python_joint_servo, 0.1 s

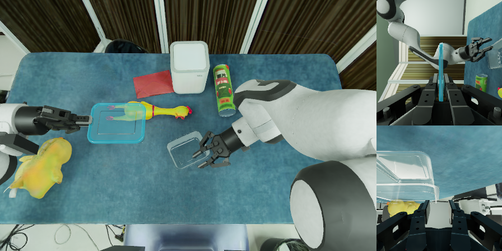R joints 8 27 -4 -130 58 105 -23, 382 -39 78, -43 77 -48, -87 -49 0, 30. L joints -64 -81 96 -136 -6 111 146, 415 271 299, 4 -100 0, -1 0 -100, 9. Camera 193 3 840, 38 1 -93, 4 -100 1
right.servo_j([0.144, 0.464, -0.074, -2.262, 1.007, 1.834, -0.405])
right.gripper.move(0.030)
left.servo_j([-1.110, -1.417, 1.668, -2.379, -0.105, 1.940, 2.542])
left.gripper.move(0.009)

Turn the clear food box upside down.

right.servo_j([0.143, 0.494, -0.069, -2.251, 1.020, 1.843, -0.421])
left.gripper.move(0.000)
